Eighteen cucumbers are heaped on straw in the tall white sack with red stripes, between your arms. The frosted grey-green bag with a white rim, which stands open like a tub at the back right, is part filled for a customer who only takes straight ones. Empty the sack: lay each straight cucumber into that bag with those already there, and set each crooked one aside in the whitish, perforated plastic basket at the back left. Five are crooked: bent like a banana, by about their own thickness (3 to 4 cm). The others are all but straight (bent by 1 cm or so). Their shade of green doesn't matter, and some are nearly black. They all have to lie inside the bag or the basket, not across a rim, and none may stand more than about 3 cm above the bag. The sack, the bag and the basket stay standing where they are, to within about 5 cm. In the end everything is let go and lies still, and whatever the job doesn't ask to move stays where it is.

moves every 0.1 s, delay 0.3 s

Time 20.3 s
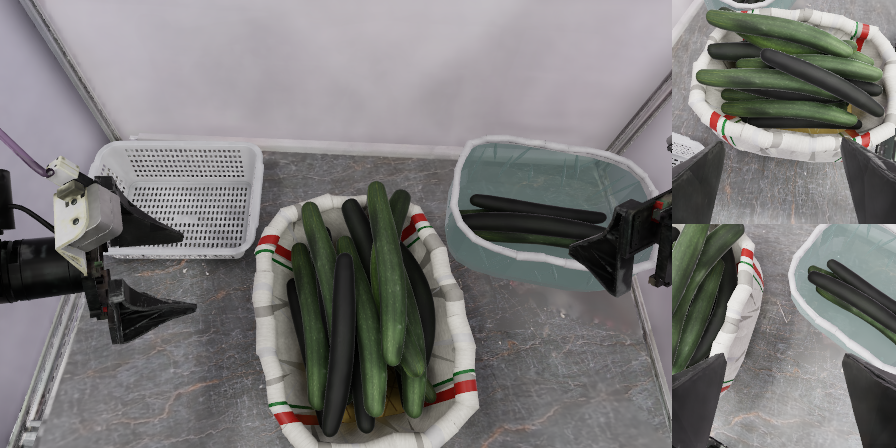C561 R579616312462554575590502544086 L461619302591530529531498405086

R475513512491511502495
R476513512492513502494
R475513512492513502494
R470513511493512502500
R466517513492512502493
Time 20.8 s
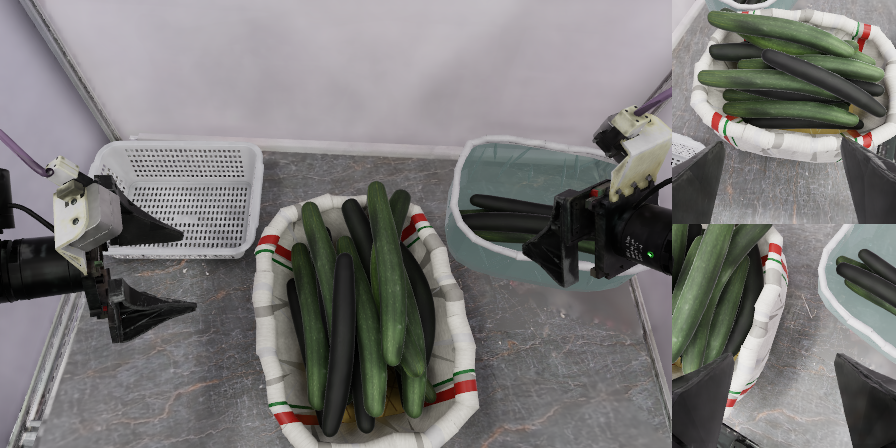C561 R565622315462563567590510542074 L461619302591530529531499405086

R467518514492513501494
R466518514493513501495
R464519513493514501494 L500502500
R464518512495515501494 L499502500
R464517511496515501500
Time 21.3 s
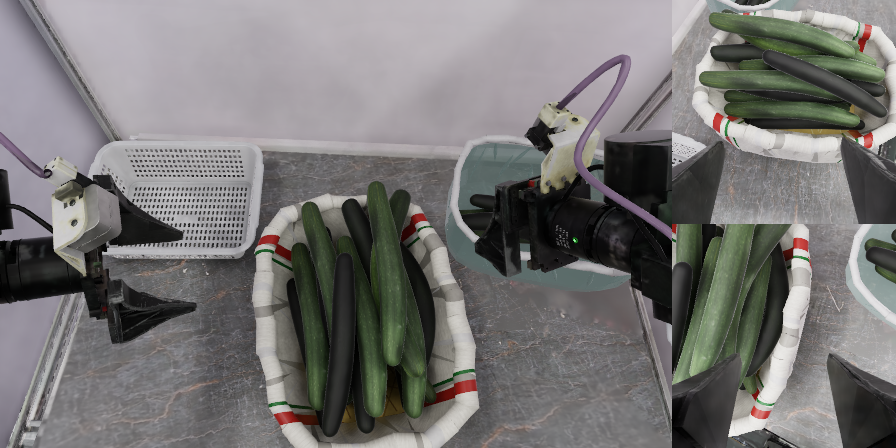C561 R550629317464571561592516536064 L461619302591530529531499405086

R466516511497515501493
R469517511498515500493
R474516511498514500495
R479511510500513500500
R484508509501512500500
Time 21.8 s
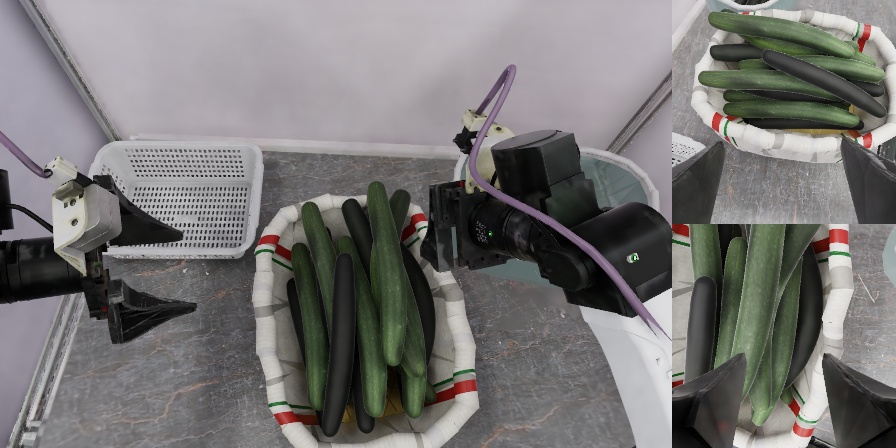C561 R535637319469577556595520526053 L461619302591530529531499405086

R488505508502511499500
R489504507503510499500
R491503507503509499500
R492502507503509499500
R493503507503508499500
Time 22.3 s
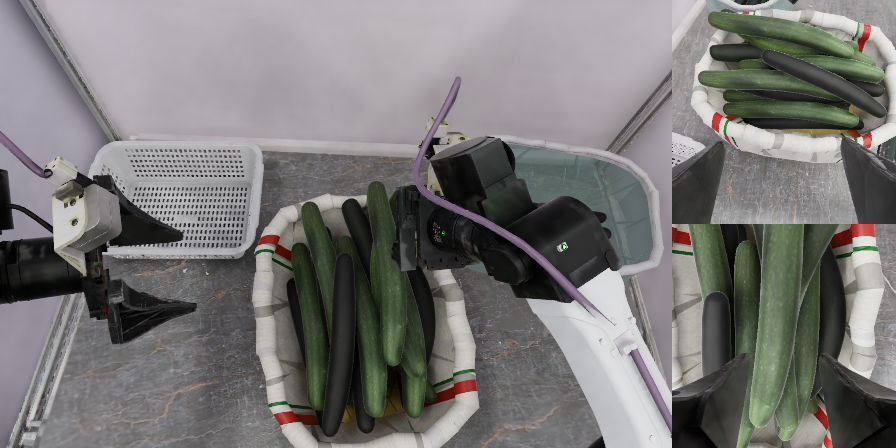C561 R527643320474580555596520517052 L461619302591530529531499405086

R492504507503508499500
R492504506503507499500
R494502505503506499500
R497502506503506498500
R499502506503505498500
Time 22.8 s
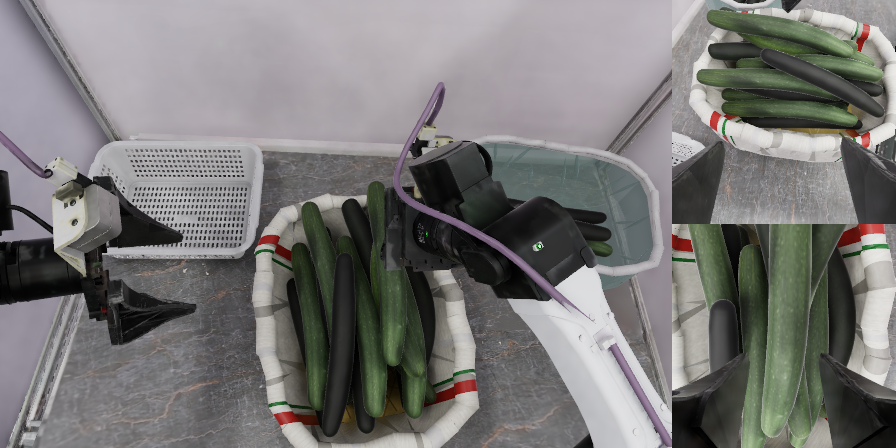C561 R524644320476580555597520513052 L461619302591530529531498405086

R500501506503505498500
R500499505503504499500
R499499504503504499500
R499499504503503499500
R500500503502503499500
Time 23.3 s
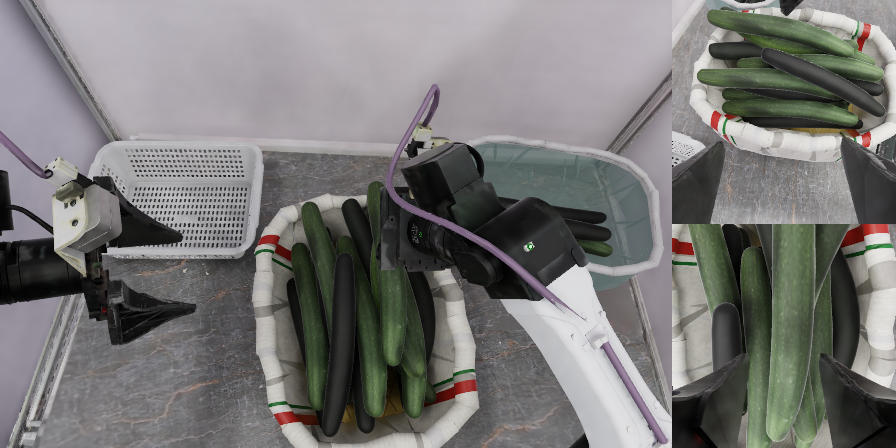C561 R524645320478580556597519511052 L461619302591530529531498405086

R501501502
R501502501
R501502500
R500502499
R500502499
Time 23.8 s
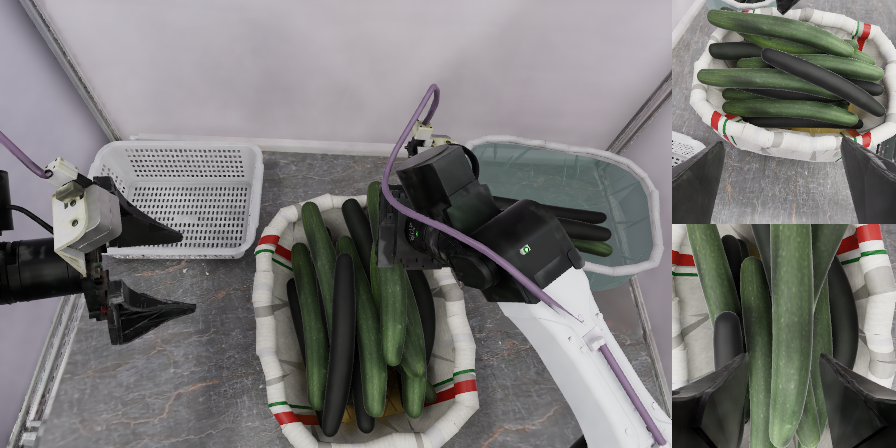C561 R524644322480578559598518508052 L461619302591530529531498405086

R500502499
R500502499
R500502499
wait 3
R500510498497499498500
R500520498495498496500
R499531498492498494500
R497536499491498493500
R495535501491498493500
R495533500492498494500
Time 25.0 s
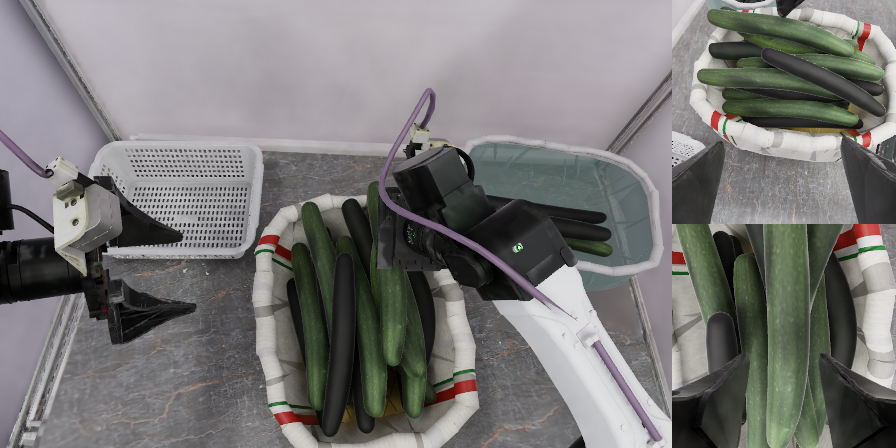C561 R524649321483582555599515507052 L461619302591530529531498405086

R496527499493498495500
R498522498494498496500
R497513499497498498500
R498510499497498498500
R498505499
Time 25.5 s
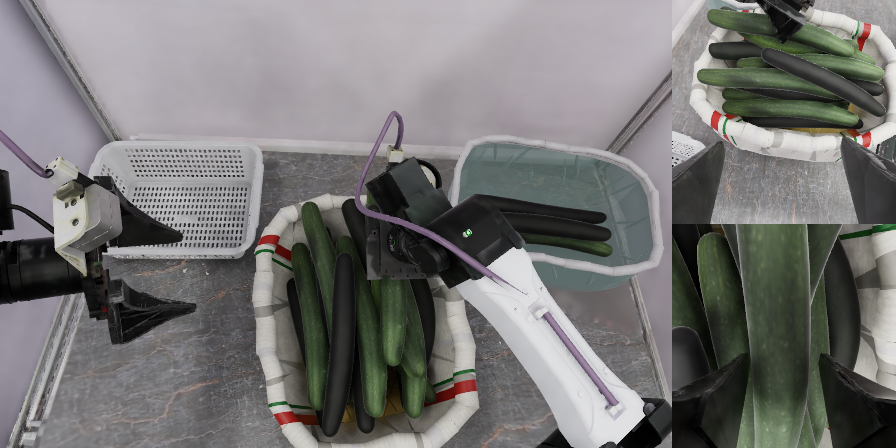C561 R523662322490589545599508507052 L461619302591530529531498405086

R498502499
R498499499500499500469
R499497498500499501469
R499497498500499501478
R503497499500499499487
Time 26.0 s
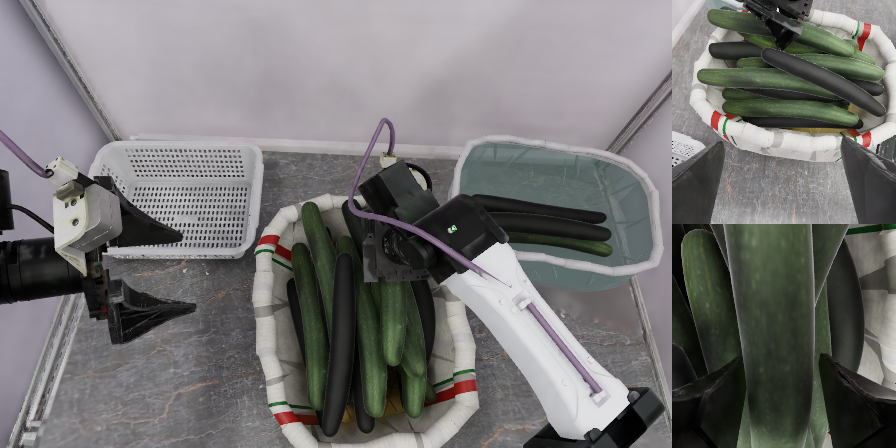C561 R523666322492590543600506506044 L461619302591530529531498405086

R503497499500500500486
R503496499500500500486
R503492499502500501490
R503487499503500502490
R503478499505500503490
R503470499507500505490
R506458500510500506490
R508447502512500508490
R509439504514500510490
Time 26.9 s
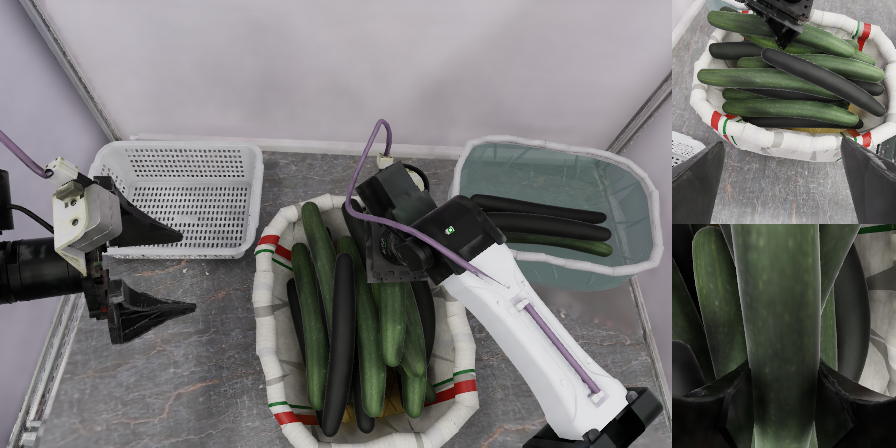C561 R522666321491590542599507507036 L461619302591530529531498405086

R512437505515500511490
R511449503513500509490
R508463501510500507490
R503473500507499506490
R500477501506499505490
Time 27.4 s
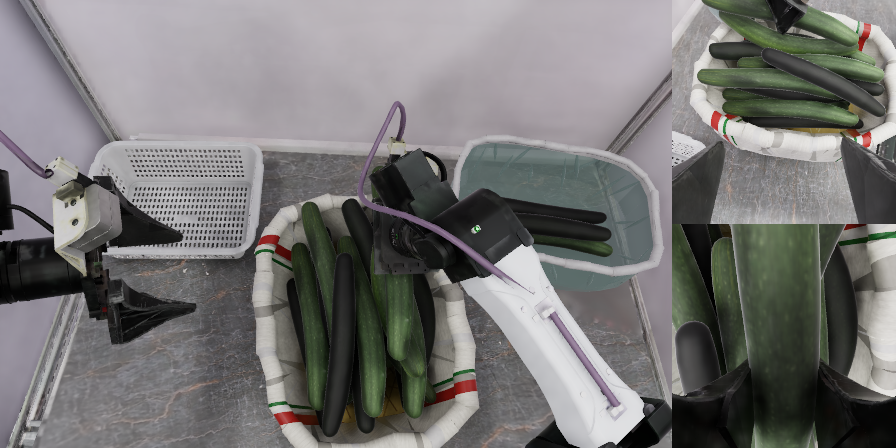C561 R525654322487586550599511508036 L461619302591530529531498405086

R499478501506499505490
R499478502507499506490
R498482502506500505490
R498485502505500505490
R498489503504500504490
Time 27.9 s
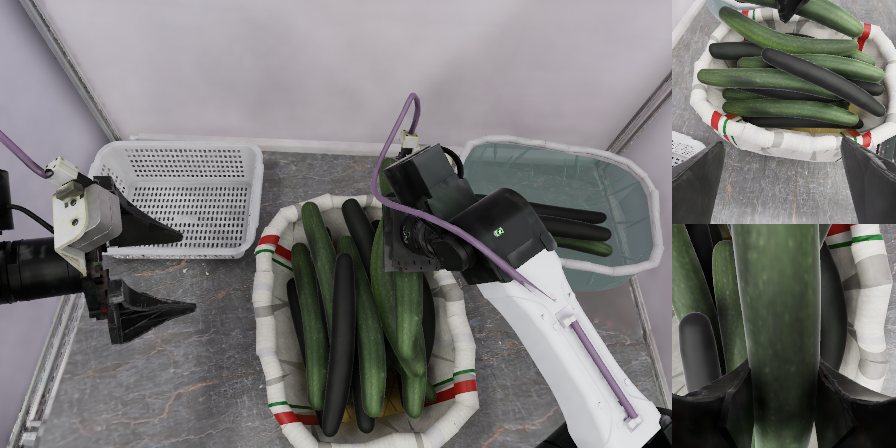C561 R525651322486585551599511509036 L461619302591530529531498405086

R498494504503500503490
R498498504
R498500502
R499502501
R500503499
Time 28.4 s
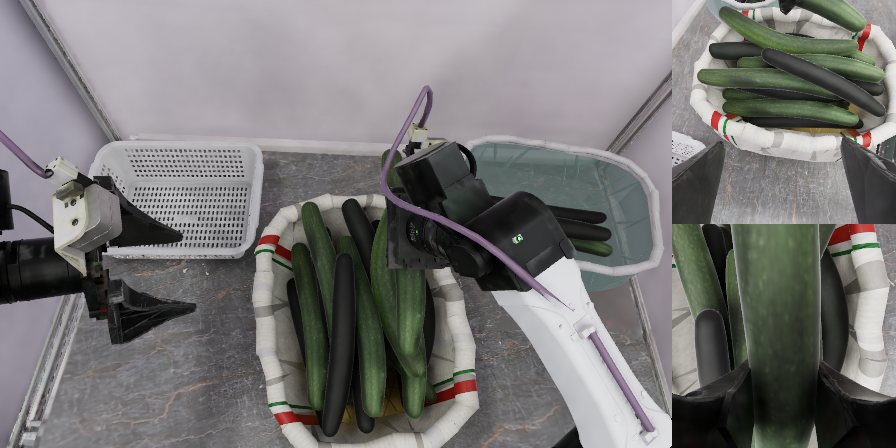C561 R525647322482582555598515510036 L461619302591530529531498405086

R500503499
R500503499
R500502499
R500502499
R500502499
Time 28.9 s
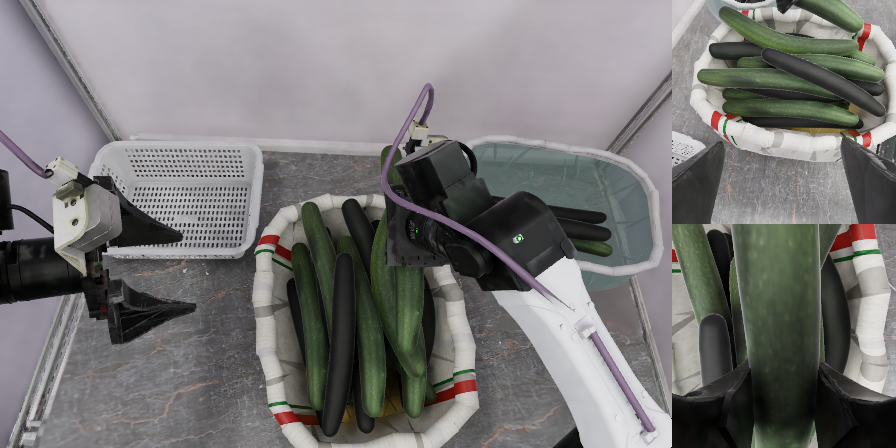C561 R525647323482581556598515510036 L461619302591530529531498405086

R500502499
R500502499
R512503501498494496490
R524505504497487493490
R537507507496482489490
R546508509496480487490
R538508505496481488490
R535508505496480489490
R534509506496480490490
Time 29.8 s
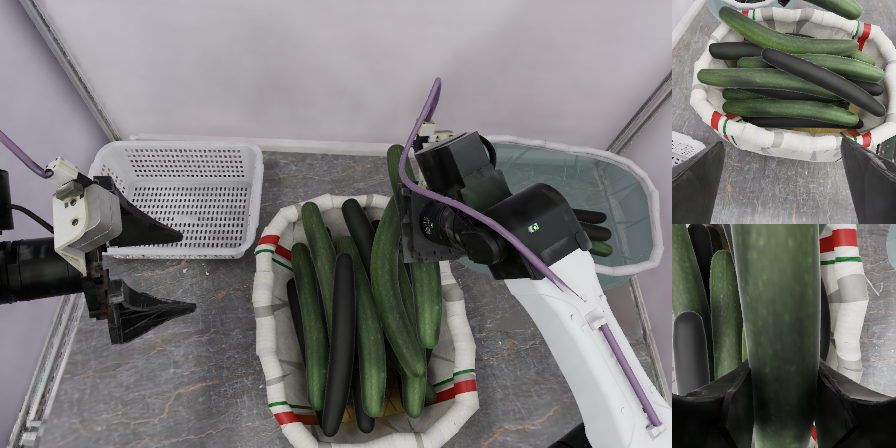C561 R534648325482584552598509520036 L461619302591530529531498405086

R537510509497480490490
R541513513497481489490
R541516515497481489490
R540519515496480489490
R527519511495483492490
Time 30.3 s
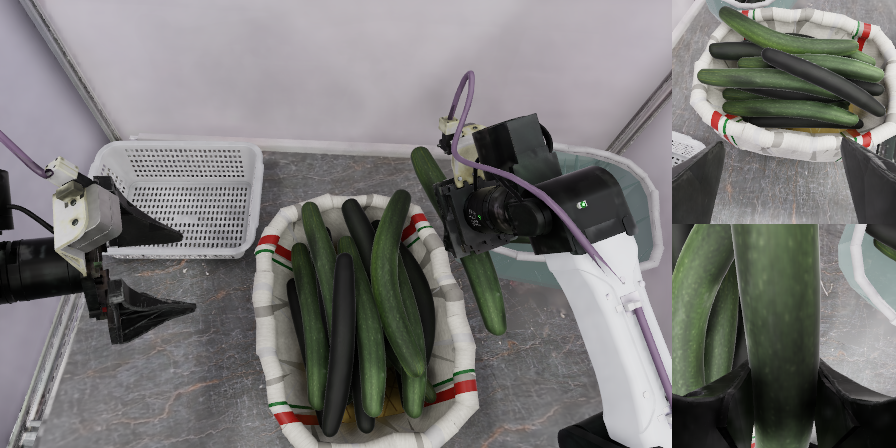C561 R550649328483586548593498537036 L461619302591530529531498405086

R527521512495483492490
R528521513495482492490
R534522515495481492490
R528521512495485493490
R528521513496484493490
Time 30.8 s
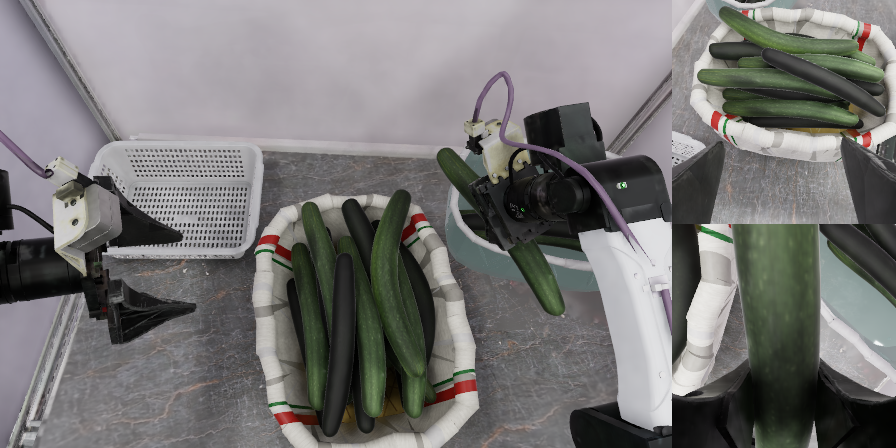C561 R564652333484588545584488553036 L461619302591530529531498405086

R527521514497482494490
R531523516497480494490
R525523515496484495490
R527527517496484495490
R525528518497483495490
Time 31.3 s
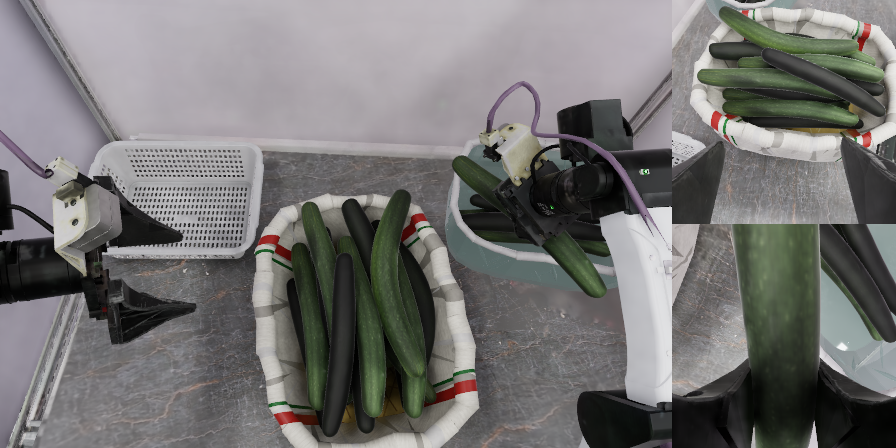C561 R580657338485590541572481567036 L461619302591530529531498405086

R528528520498480495490
R521523517498484496490
R523529517497484496490
R522533518497482495490
R522534519497481496490
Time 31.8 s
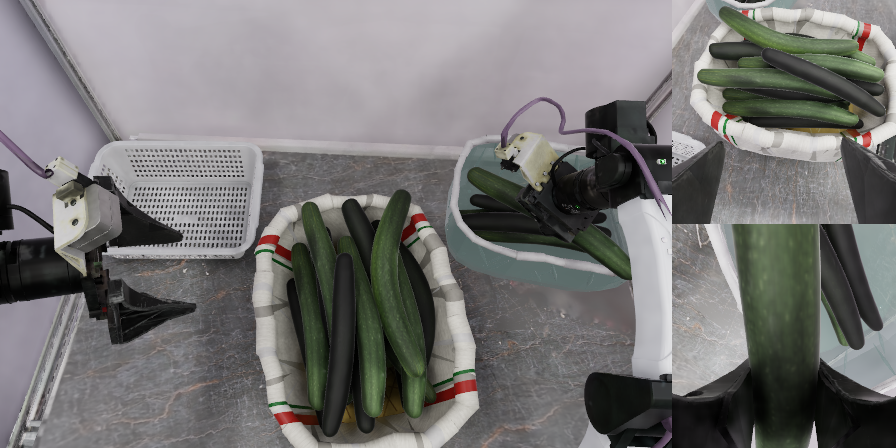C561 R591663343486591538559477577036 L461619302591530529531498405086

R522541519495479495490
R521549517493478495490
R515545514493479496490
R508547511492479497490
R504550508490479497490
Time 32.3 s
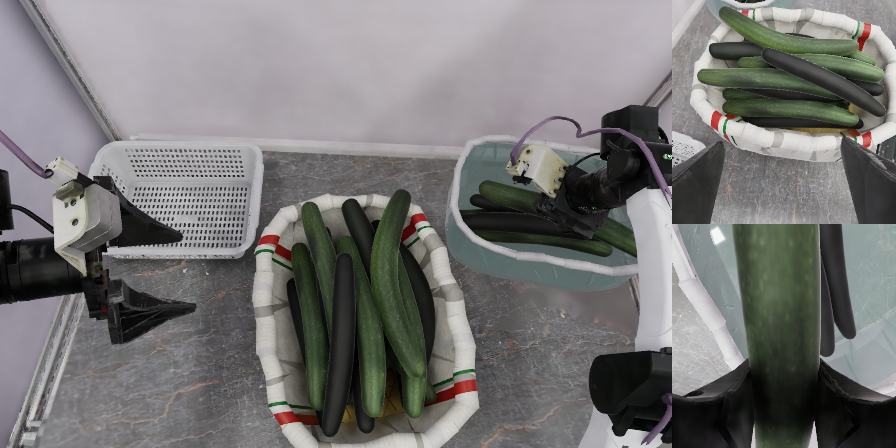C561 R601673348487593533542475587036 L461619302591530529531498405086

R501548505489482498490
R498555501487485500490
R497558498485488501490
R496551496487491501490
R495554494486496502490
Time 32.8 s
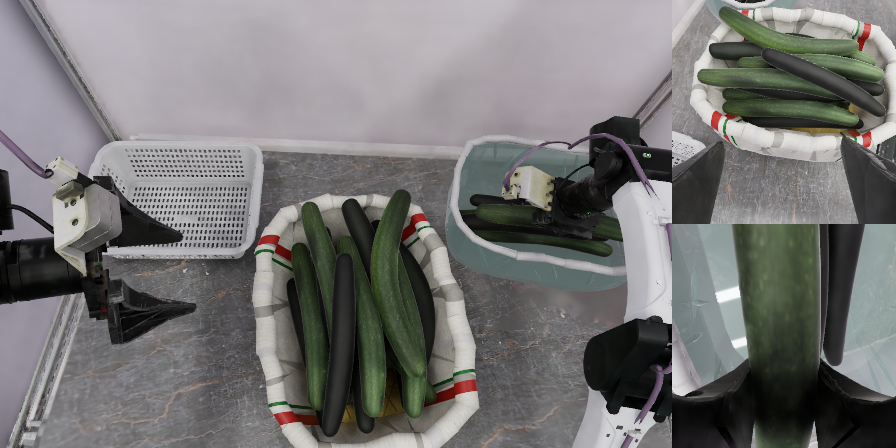C561 R604688353486596523519480596036 L461619302591530529531498405086

R494556493486501503490
R495546492487502502490
R496542491489502502490
R496537489491502502490
R496530489492502502490
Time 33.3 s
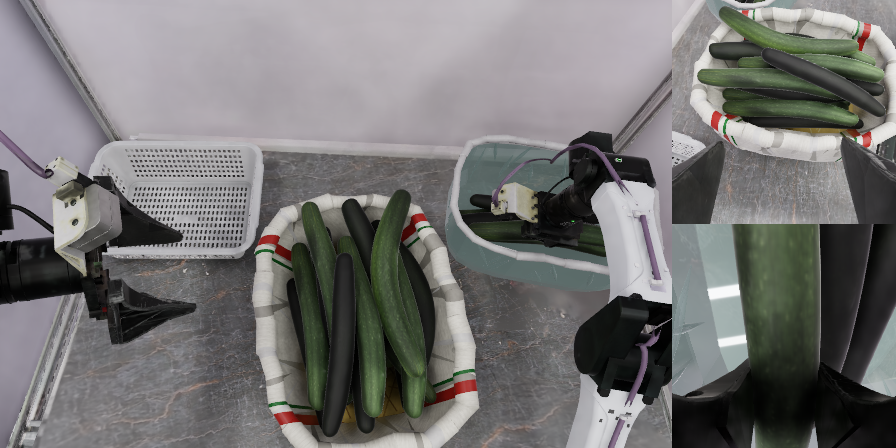C561 R604701354484598515515488598036 L461619302591530529531498405086

R496527490493502502490
R496517492494502502514
R496515490494502502514
R496514488493502502512
R496514487492502502500
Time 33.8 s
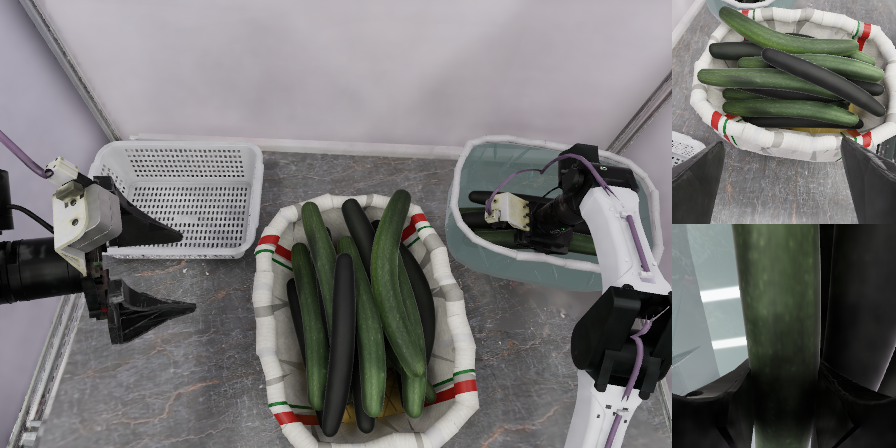C561 R604708354484598513515489598036 L461619302591530529531498405086

R495513486492502502500
R495513484491502502500
R496513485491501502500
R495510486492501502500
R495507488493500501500
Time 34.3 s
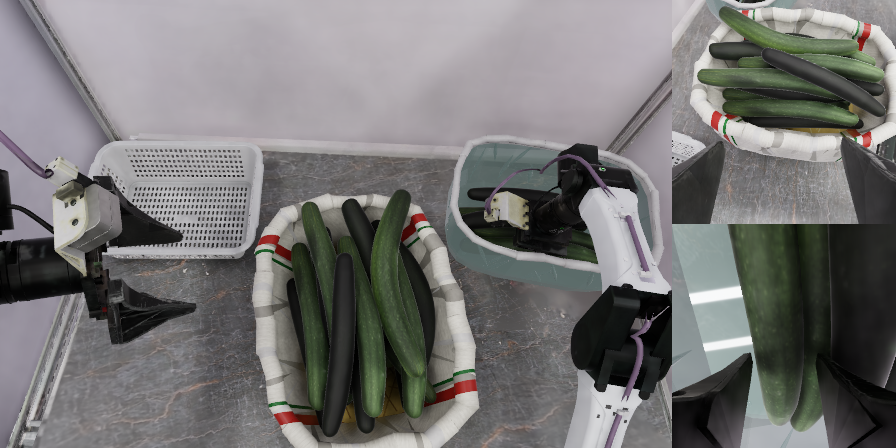C561 R604709355484598514517489598048 L461619302591530529531498405086

R494496493495500501500
R493486496497500501500
R491472503503505502500
R488462507508510502500
R485455510513515503500
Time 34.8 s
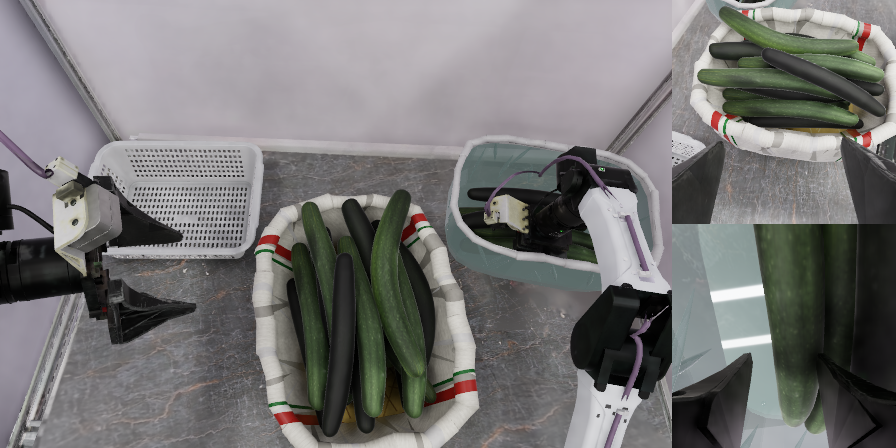C561 R604708352483598509518494598048 L461619302591530529531498405086

R484442515519518504500
R483431521524520505500
R484428525527520505500
R484433527527520506500
R484440526525520506500
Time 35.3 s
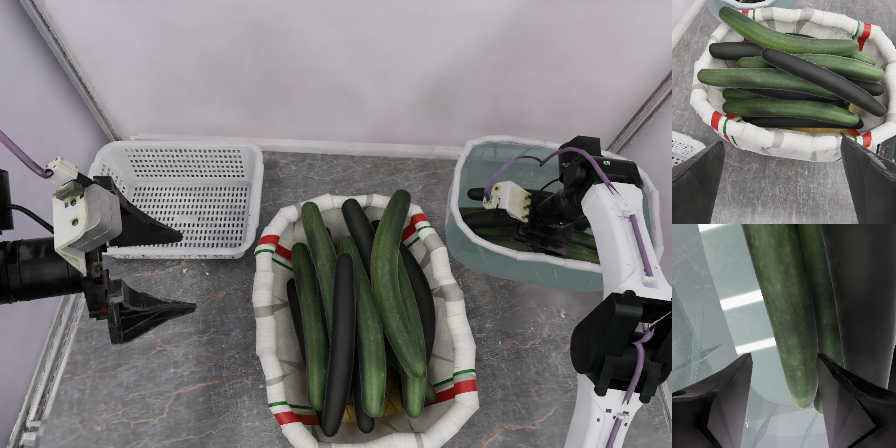C561 R600697353485597520534486593048 L461619302591530529531498405086

R486444527525520506500
R488444527526521506500
R492445526526521505500
R494443526527522505500
R496445526527522505500
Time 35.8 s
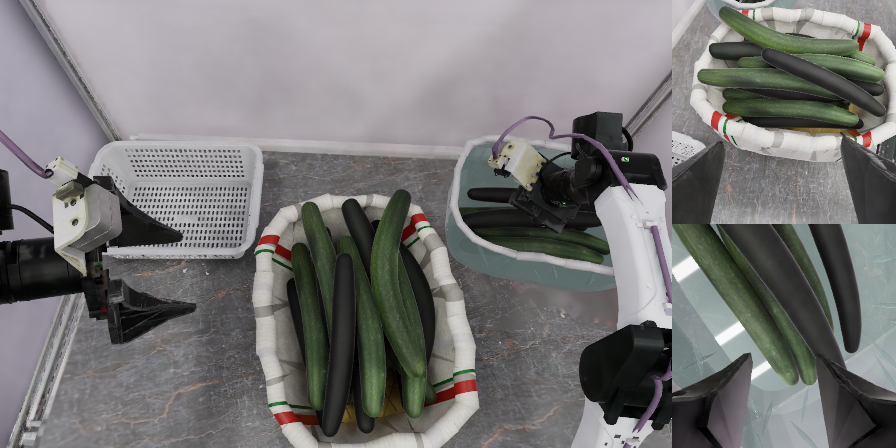C561 R595679360488588546555467577048 L461619302591530529531498405086

R497450525526522506500
R499460520521517504500
R501467516517512502500
R503472513513507500500
R502475510511504499500
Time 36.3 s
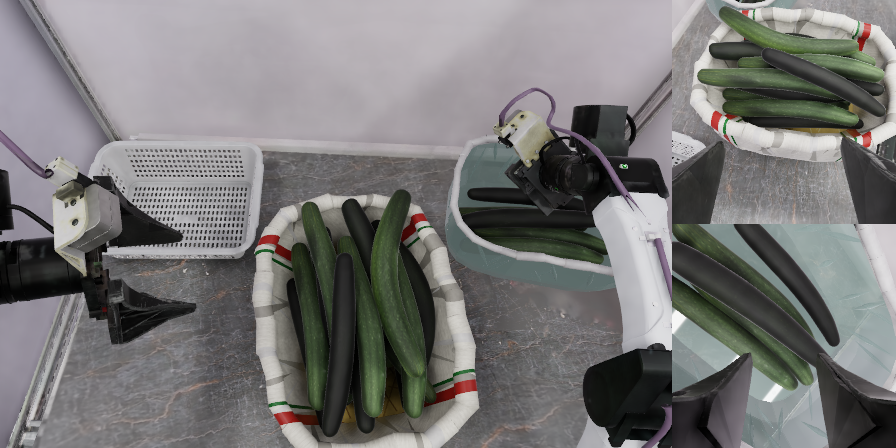C561 R592669365496576564572458555048 L461619302591530529531498405086

R502475509510503499500
R501475509510502499500
R501477508509501499500
R500481506508500499500
R499487504505500499500
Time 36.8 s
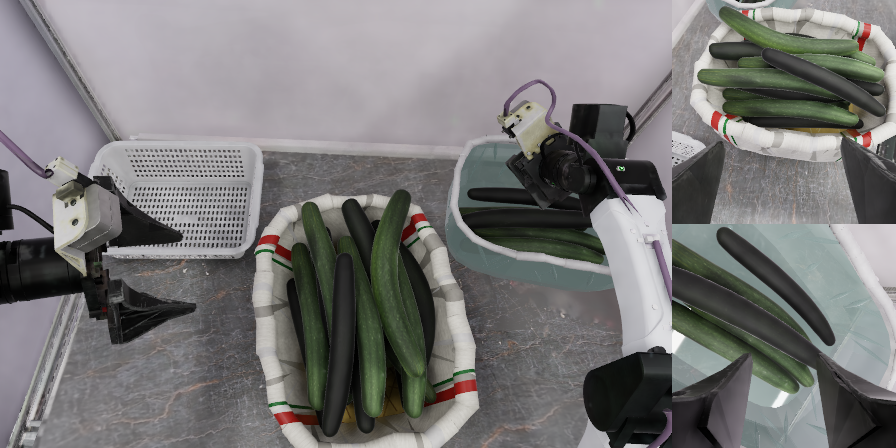C561 R593667367499573568576456548048 L461619302591530529531498405086

R499495502
R500503500
R500507500
R501507500
R501507500
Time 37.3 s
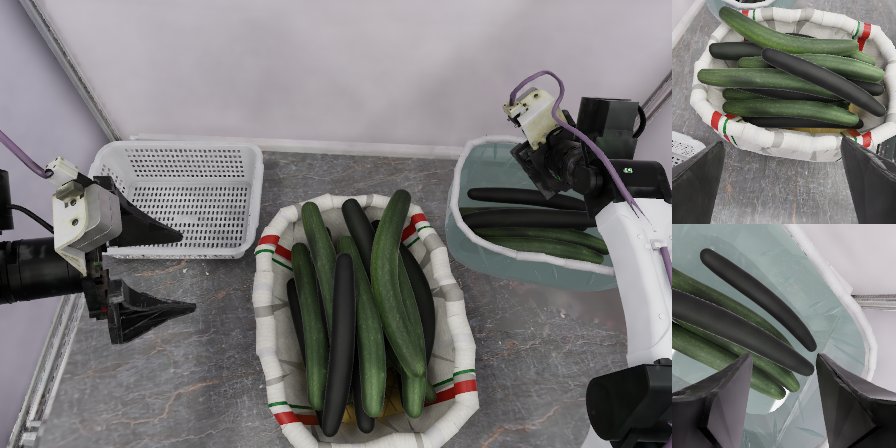C561 R593660368501567574575451544048 L461619302591530529531498405086

R501507500
R501506500
R501506500
R501506500
R501506500
R492504492497502502500
R483502485496505504500
R473500476494507506500
R464495468494508508500
R470489469496508508500
R472483466498509508500
R474479464498510509500
R472481462498510509500
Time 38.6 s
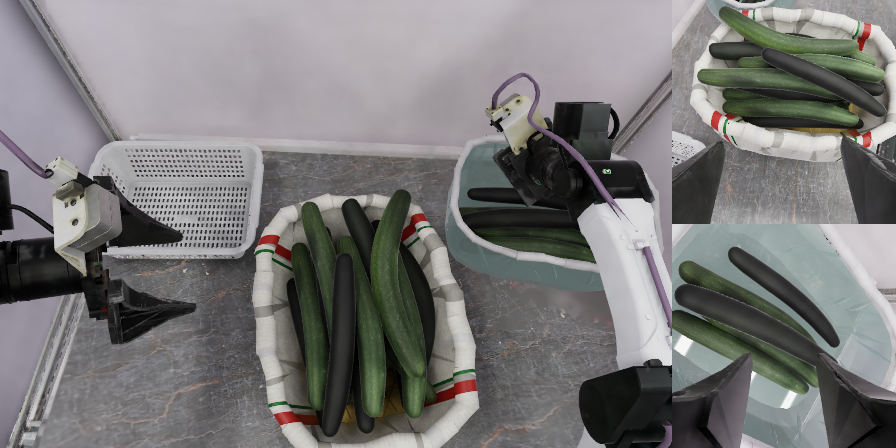C561 R583664363500572569579458544048 L461619302591530529531498405086

R468483461497509510500
R467486460496509510500
R468486459496510510500
R478489467497509508500
R479490466497509508500
